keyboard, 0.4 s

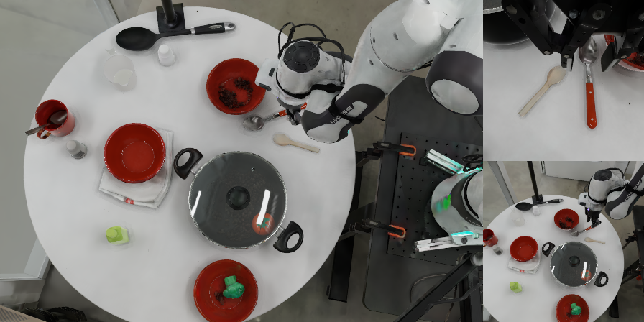R 134 1326 416, 1 100 -1, -36 1 93, 43. Camera 1437, 1 98 21, 100 -1 0

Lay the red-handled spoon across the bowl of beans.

> d1 f15 w5 x1
